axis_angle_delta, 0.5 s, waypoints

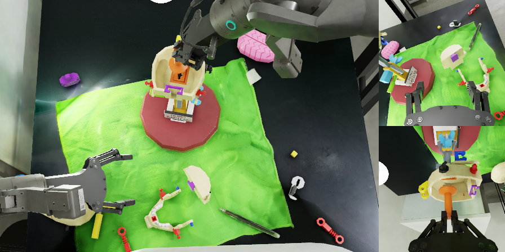R 430 27 266, 14 49 -86, -97 23 -2, 8. L 250 124 139, 19 -87 -45, -93 -2 -36, 72. Camera 105 19 891, 30 -1 -95, -3 -100 0

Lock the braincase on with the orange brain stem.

right position: -0.2 -0.1 -1.4; rotation: 0.23 0.94 0.23 0.8; gripper: 0.0
left position: -0.6 -0.1 -0.9; rotation: 0.15 0.95 0.28 4.7; gripper: 7.2
